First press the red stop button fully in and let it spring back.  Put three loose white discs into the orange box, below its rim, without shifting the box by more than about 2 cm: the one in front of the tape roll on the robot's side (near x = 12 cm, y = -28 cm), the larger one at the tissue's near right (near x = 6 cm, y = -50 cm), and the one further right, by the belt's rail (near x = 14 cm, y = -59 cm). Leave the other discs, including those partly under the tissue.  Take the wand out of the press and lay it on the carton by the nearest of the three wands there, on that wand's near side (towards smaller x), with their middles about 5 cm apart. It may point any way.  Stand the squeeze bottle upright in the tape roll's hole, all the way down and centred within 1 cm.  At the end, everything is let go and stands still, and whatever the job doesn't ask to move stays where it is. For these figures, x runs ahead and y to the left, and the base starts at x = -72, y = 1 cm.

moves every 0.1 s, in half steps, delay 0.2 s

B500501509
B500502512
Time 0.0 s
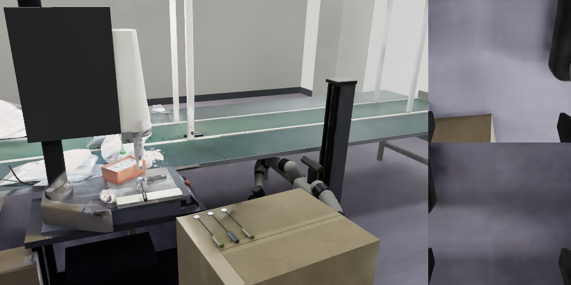C519 R555829765496600499406496465089e588742835 L587831682501600501595499532089e655743647

B500502517
B500503518
B500503519
B500504519
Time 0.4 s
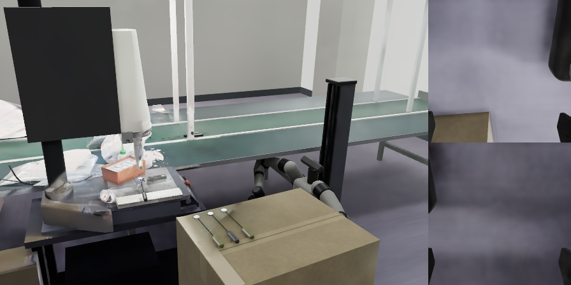C519 R555829762496600499407496463089e587742834 L589831680501600501594499534089e657743647

B500504519
B501504519
B501504519
B501504519
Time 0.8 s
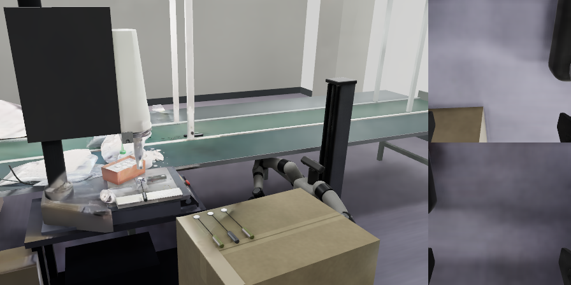C519 R555829757496600499409496459089e583742830 L592831677501600501593499538089e662743646

B501504518
B501504518
B501504518
B501503519
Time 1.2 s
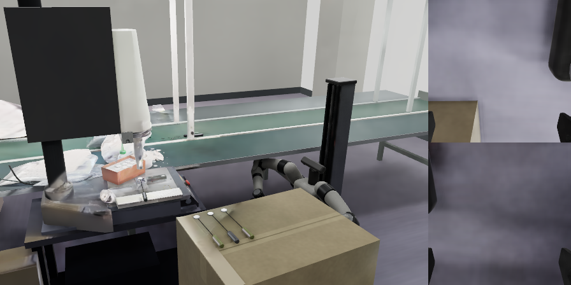C519 R555829752496600499411496455089e581742826 L596831673501600501591499541089e666743646

B501503519
B501503519
B501504519
B501504519
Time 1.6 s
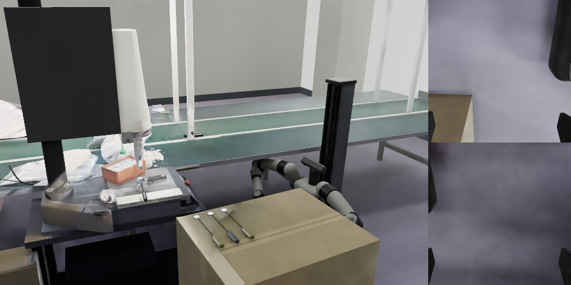C519 R556829748497600498412496452089e578742822 L599831670501600501589499545089e671743645

B501504519
B500504518
B500504518
B500504518
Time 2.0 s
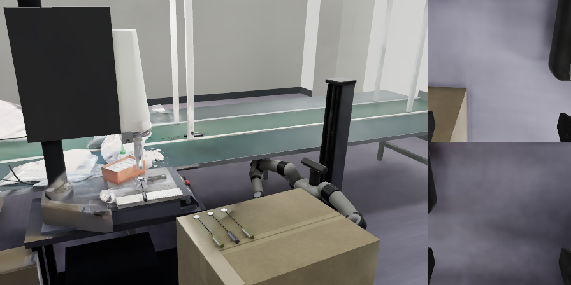C519 R556829743497600498414496449089e576742818 L603831667501600501587499549089e675743645

B500504519
B500504519
B500504519
B500504519
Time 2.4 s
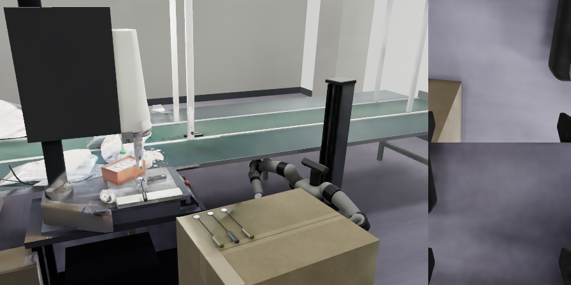C519 R557829738497600498416496445089e573742814 L606831665501600501585499552089e679743645

B500503513
B500502507
hold
hold
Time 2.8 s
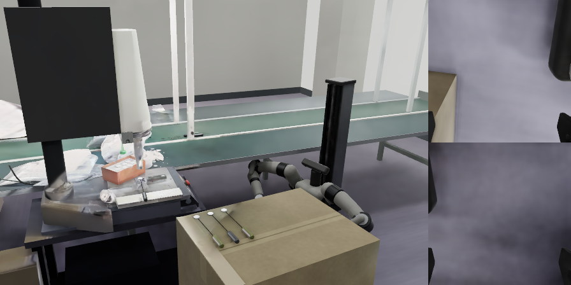C519 R557829734497600498418496443089e571743811 L609831662501600501584499555089e683743645

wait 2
R496496471 L504502505
R494492441 L508500510
R495488422499500497500 L508500513
R493484418 L510500510
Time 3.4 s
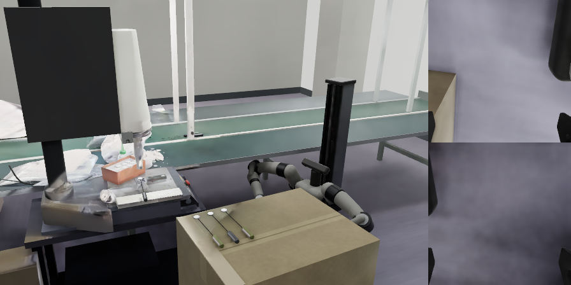C519 R558829730498600499418498443089e569744807 L609831663500600502584499554089e683743646

R491486421e471508425 L512502508e496478507
R495486419501500498500e477506424 L510500510e494474508
R493482421 L504496508
R501486421 L499494509
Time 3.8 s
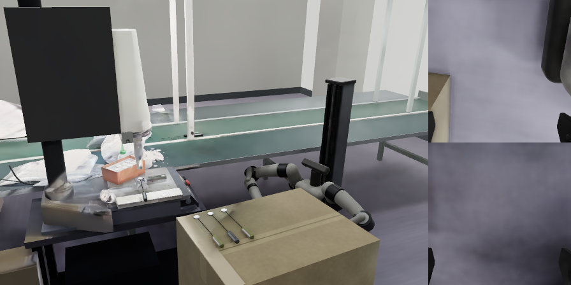C519 R555827715498600499418498444089e563749794 L613832666503600502583497555089e684741646

R493484421 L507498512
R491478421 L509498516
R494474423501500498500 L513500513e496480507
R494470423 L513500513e494476508
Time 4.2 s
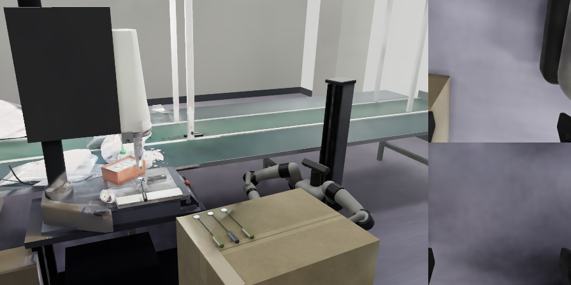C519 R554825700500600500418500443089e561750780 L612831667500600501584499554089e683739647

R494458431 L504496508
R497448437 L502496511
R494442441 L507498512
R495434453 L507500512
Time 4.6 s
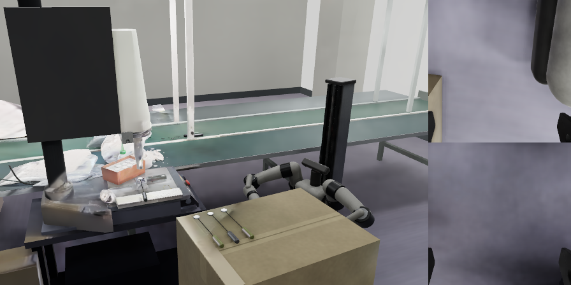C519 R553818687501600501417501444089e561748768 L615831669500600501584499555089e683736648

R500428468 L505502506e491480506
R498424474500500500500 Le490478508
R497422483 L495490497
R501422491 L491480499
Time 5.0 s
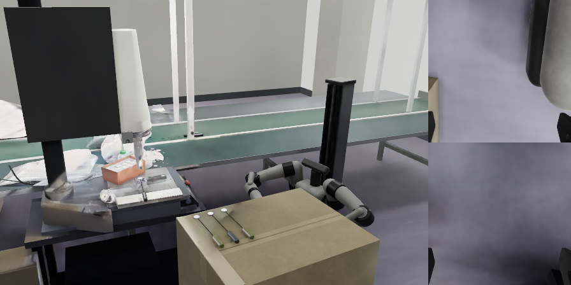C519 R551805681500600501417500444089e563740762 L618832671502600502583497555089e683735648

R503422495e521434497 L499480502
R498406499e528422502 L501452506
R492388502 L501422506e525440531
R488388514 L494410501e529432539
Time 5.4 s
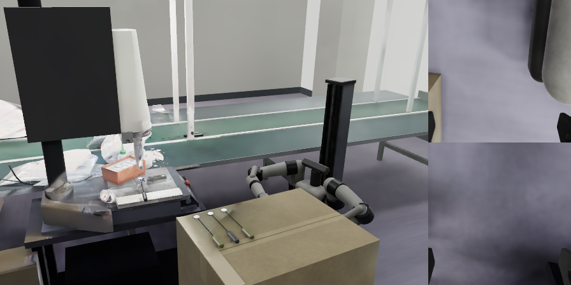C519 R552789679501600500417501444089e566730762 L617827670502600501584498555089e684730651

R481394524 L495414497
R474406535e537432530 L502430501
R473418540e541436533 L503436507
R465422544 L498438503
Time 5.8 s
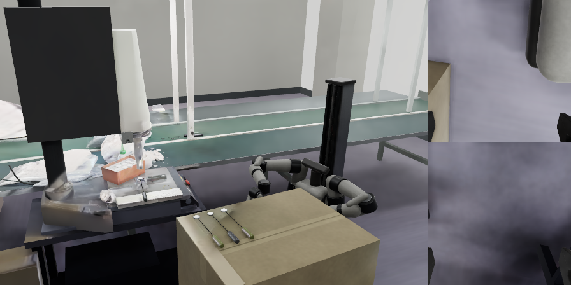C519 R550769682502600501418502443089e571717765 L616811670502600501584498555089e689720657

R465426548 L499442504e522464535
R467432552 L501446506e521466536
R464430553e536462529 L498444499
R463426550e545456523 L499446502
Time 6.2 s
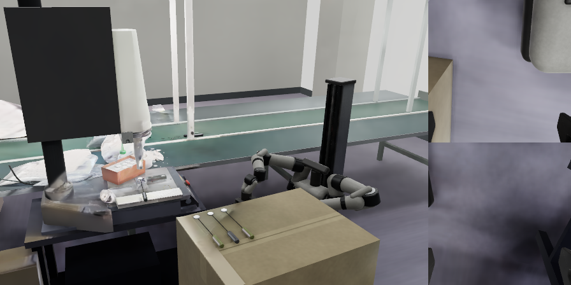C519 R543756692501600501418502443089e578708771 L616798670500600500584499555089e694715662

R465424551 L499444502
R468430551 L500446500
R467434555 L502450501e517480531
R466432554 L499452502e515480532
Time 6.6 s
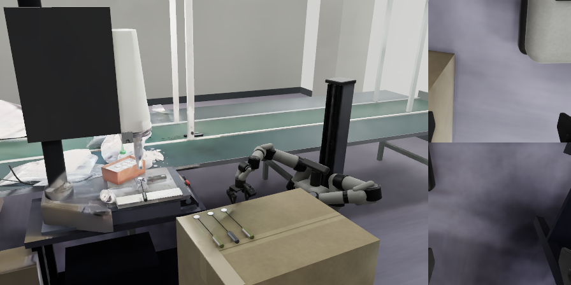C519 R535742701501600501417501443089e586701774 L616788671501600501584499554089e698711666

R473430547 L499450502
R475422544 L500448507
R471410546 L498438503
R484406528 L499430502
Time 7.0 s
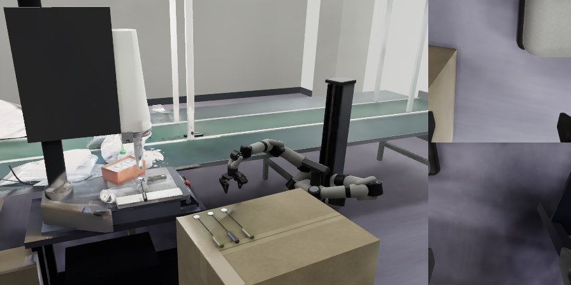C519 R526732716501600501416501446089e597693771 L616780670501600500584499555089e701707670

R493408517498498506500 L498426503
R503436499502496497500 L499450504e496430509
R501436503503498495500e505440489 L501450503e495428511
R495432514502500501500 L501442503
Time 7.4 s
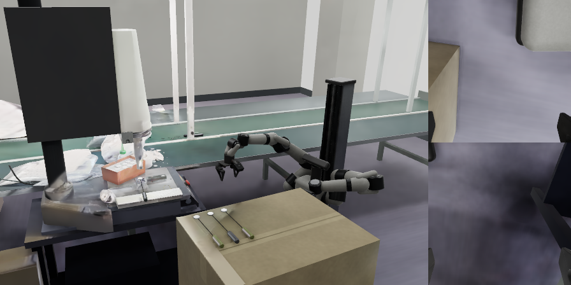C519 R523717720498600498417498445089e602685766 L616769670500600501584500555089e701699671

R496442509502500497500 L496450502
R500434507 L496450502
R497428515500498500500 L497440505
R495442511502498497500 L499456504
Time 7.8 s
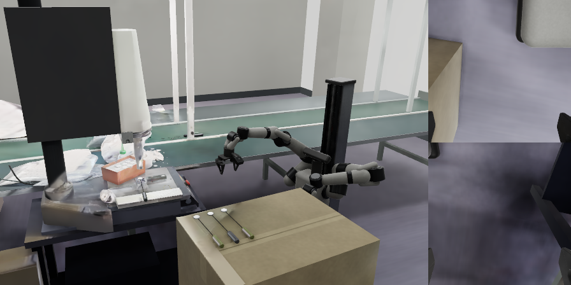C519 R522709722499600499417499445089e602675765 L616761670500600500584500555089e700688672

R497436508 L501456506
R494430515500500500500 L503448507e494428508
R497442512502500497500 L501456506e491428506
R498440511 L494448501
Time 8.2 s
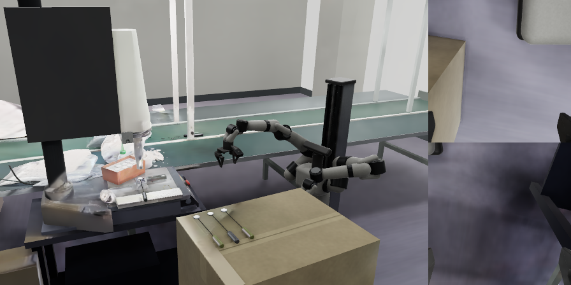C519 R521699725499600500417499444089e602665765 L616754670501600501584498555089e700678672

R495430514500500500500 L496440502
R496444509501500496500 L501458503
R496440509 L501454503
R495428514 L504448505
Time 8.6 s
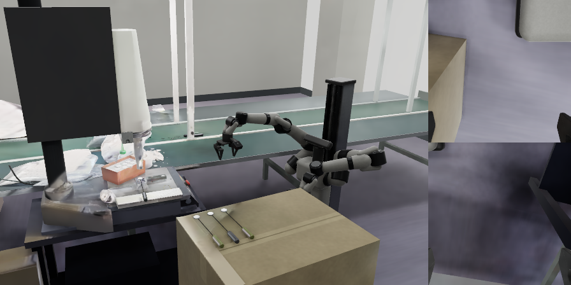C519 R520690726498600500417499444089e602657766 L616746670500600500584500554089e699668673

R494422520499500502500 L499434504
R494442515502500497500 L499454504
R494440515503500495500 L501452506e491430506
R496430517502500501500 L501444506e493428510
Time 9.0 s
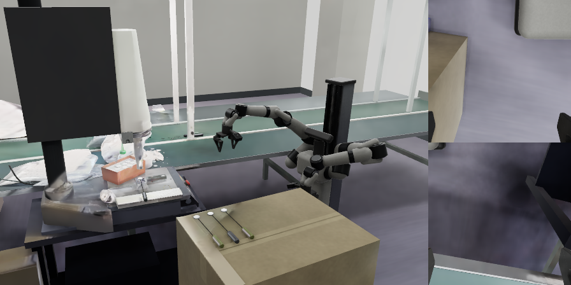C519 R519678727498600499417498444089e601645767 L616737670500600500584500555089e698657672

R494446515503500495500 L496450502
R494440515503500495500 L493448500
R494432515500502500500 L498442506
R494448515503502495500 L501458506
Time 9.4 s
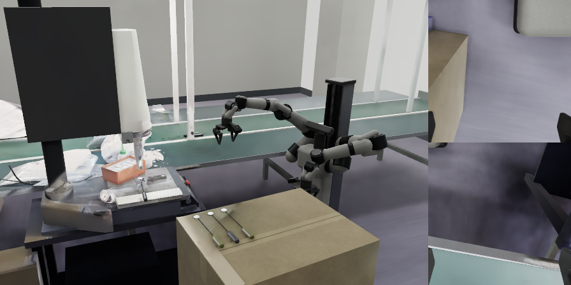C519 R519668729498600499417498444089e601636767 L616730670500600500584500554089e697646673

R494442515503500495500 L499454504
R494434515502500501500 L503448507
R495446514502500497500 L501456506
R494440515 L501454506
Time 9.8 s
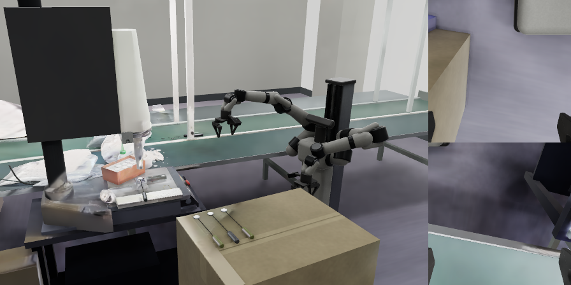C519 R518658730498600499417498444089e600626768 L616722670500600500584500554089e696637672

R496434517502500501500 L504446505
R495448514505500496500 L502458504e487430501
R495442514503502495500 L501456503e486428503
R495432514500502500500 L498442503
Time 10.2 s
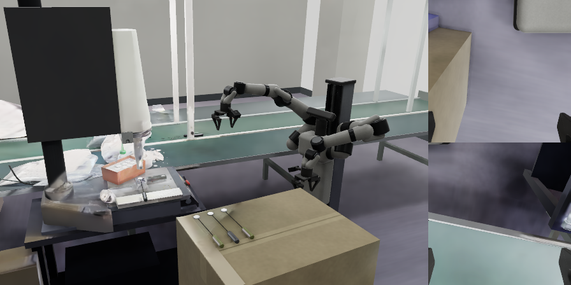C519 R517650731498600499417498444089e600617769 L616715670500600500584500554089e695628671

R497446512502500497500 L494450501
R495440514 L496448502
R495432514 L499442504
R497422515501502503500 L499432504
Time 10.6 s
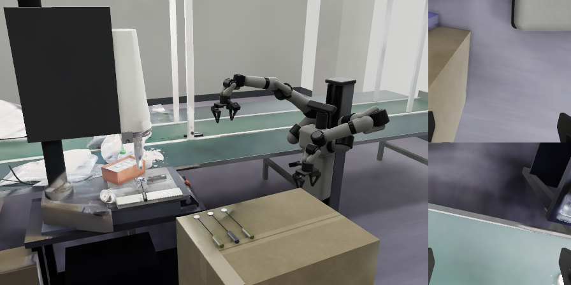C519 R517639733499600499417498444089e600606769 L616707670501600500584499554089e693616672

R497442512503502495500 L501454503
R497440512504500493500 L502452504
R497430512502500501500 L499442504
R497446512503500495500 L501458503
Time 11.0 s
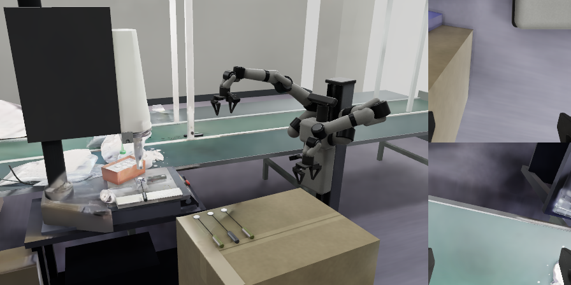C519 R516629733498600498417498444089e599596769 L616698670500600500584500554089e692606671

R497440512504500493500 L501454503
R498432511502502501500 L504446505
R498446511503500495500 L501456503
R498442511503500495500 L501454503
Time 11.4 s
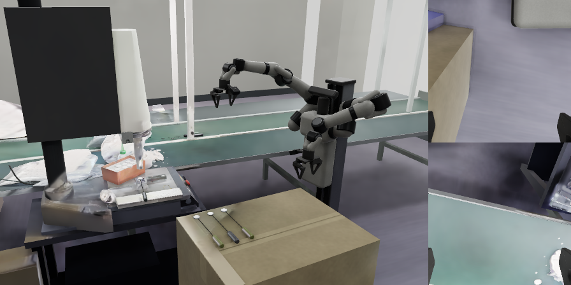C519 R516619734498600498417498444089e599587770 L616690670500600500584500554089e691597670

R498432511502502501500 L502446504
R499448509503500495500 L502456501
R499442509503500495500 L502454501
R499430509 L503446502
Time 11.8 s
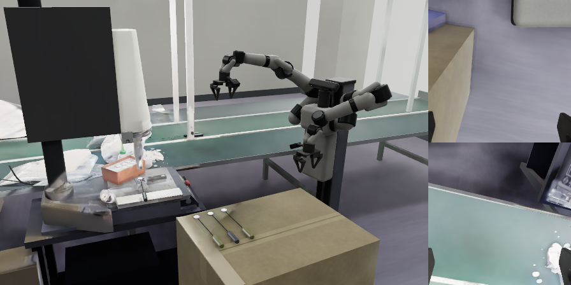C519 R516609735498600499417498444089e599577770 L615682670500600500584500554089e690587669

R499422509501502503500 L501434503
R499442509503500495500 L501454503
R499440509504500493500 L501454503
R499456509503500495500 L502468504
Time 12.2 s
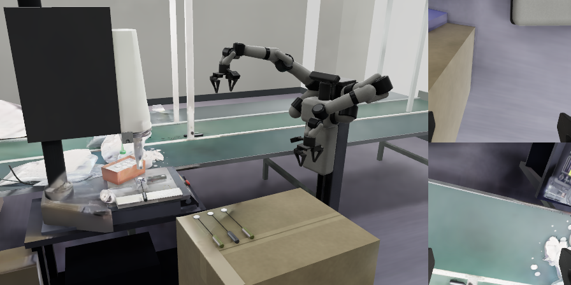C519 R515601735498600499417498444089e599568770 L615675670500600500584500554089e689579668

R499472509 L502480501
R499488509e501492503 L505492503e502490504
R500500507e501506503 L503496502e507502507
R501504506e502510501 Le509506508
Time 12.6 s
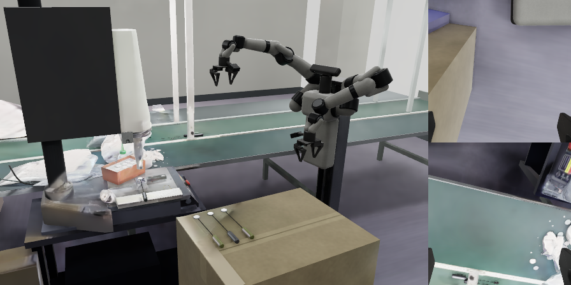C519 R515593735498600499417498444089e599560770 L615670671500600501585500553089e687571667

R501504503e503512499 Le509508508
Re503512499 Le509508508
Re503512499 Le509508508
Re504510501 Le509508508
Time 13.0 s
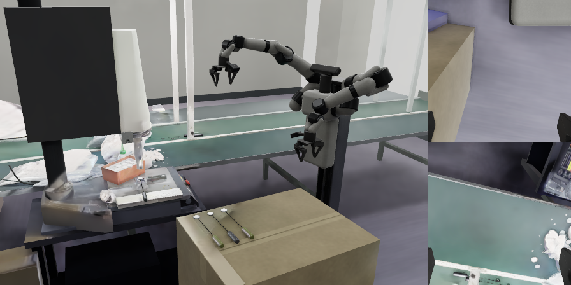C519 R515593736499600500417499444089e598559770 L615670671500600501584499554089e687571667

Re506510499 Le509508508
Re506510499 Le509508508
B504500499
B509498497
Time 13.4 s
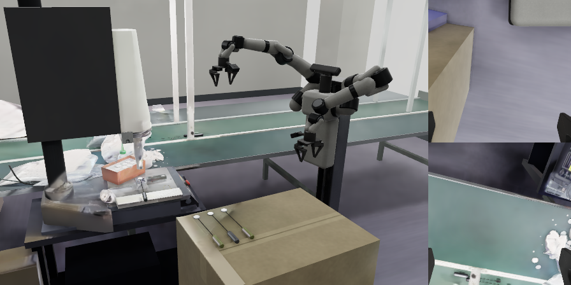C519 R515593736499600500417500444089e598560770 L616670671500600501584499554089e686571667

B514497496
B518496496
B519496495
B519496495
B519496495
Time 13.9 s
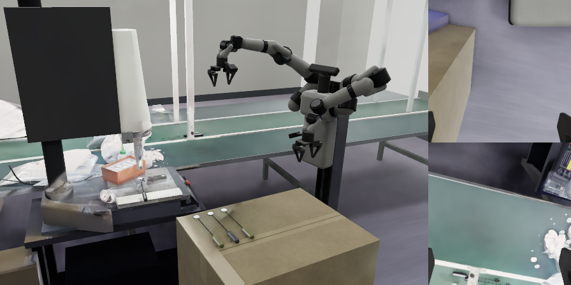C519 R512593736500600500417500444089e595560770 L613670670500600501584499554089e684571666

B519496495
B519496495
B519496495
B519496495
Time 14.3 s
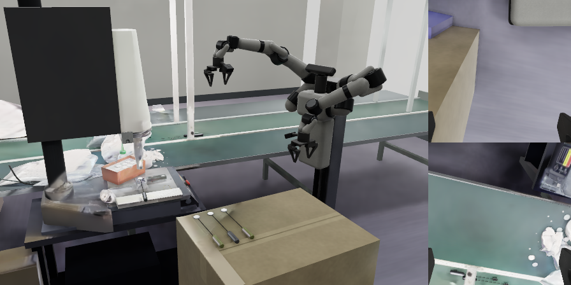C519 R507593736500600500416500445089e591560769 L607670669500600501585499553089e678571664

B519496495
B519496495
B520496495
B520496495
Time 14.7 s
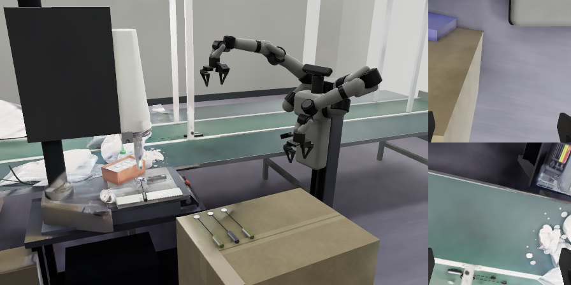C519 R503593736500600500416500446089e587560768 L602670667500600501585499552089e673571662

B520496496
B519496496
B519496495
B519496495
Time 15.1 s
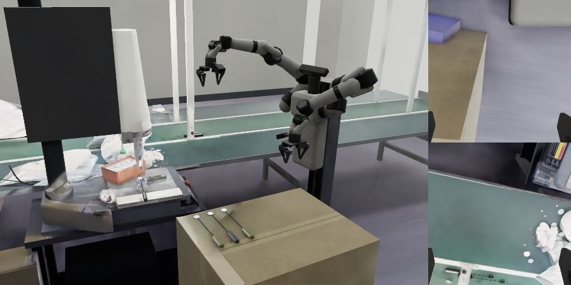C519 R498593735500600500415500447089e582560766 L596670666500600501586499551089e667571660

B519496495
B519496495
B519496495
B519496495
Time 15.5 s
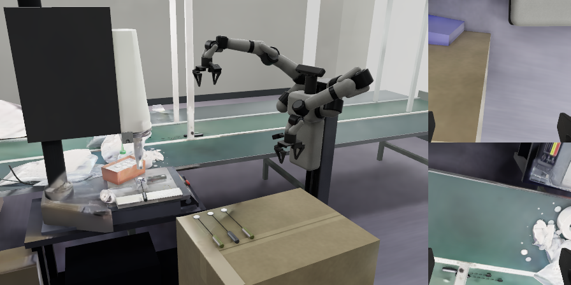C519 R492593735500600500415500448089e577560765 L590670665500600501586499550089e661571658

B519495495
B519495495
B519495495
B519495495
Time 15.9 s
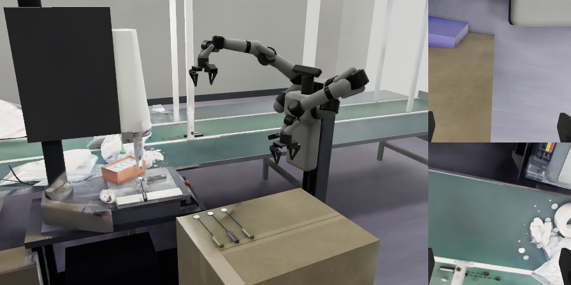C519 R488593735500600500414500449089e573560764 L585670664500600501587499549089e655571656

B519495495
B519495495
B519495496
B519494496
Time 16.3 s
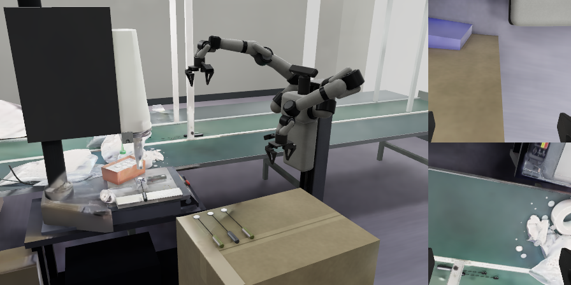C519 R483593735500600500414500450089e568560763 L579670663500600501587499549089e650571654

B519494495
B519494495
B519495495
B519495495
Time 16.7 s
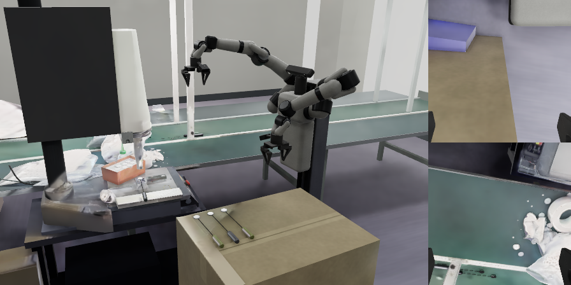C519 R479593735500600500413500451089e564560762 L574670662500600501588499548089e645571653

B519495495
B519494495
B519494495
B519494495
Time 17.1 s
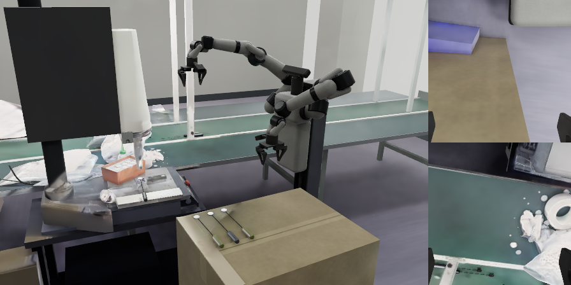C519 R474593735500600500413500451089e560560762 L569670661500600501588499547089e639571651

B519495495
B519495495
B519495495
B519495495
